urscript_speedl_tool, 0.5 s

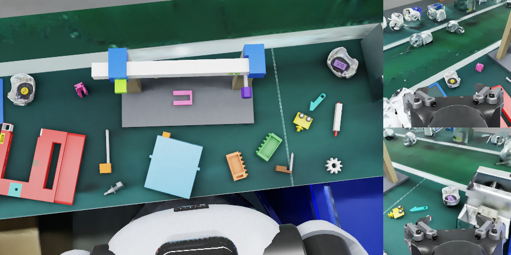R 551 1116 240, -47 59 66, 81 -1 59, 90. L -585 979 127, 31 64 71, 91 3 -42, 90. Camera 1273, 0 99 17, 100 0 0

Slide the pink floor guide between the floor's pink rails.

speedl(in_tool([0.000, 0.000, 0.000, 0.00, 0.00, 0.00]), a=5) # right
rq_move(0) # right
speedl(in_tool([-0.021, 0.028, 0.252, -0.24, -0.84, 0.92]), a=5) # left
rq_move(0) # left
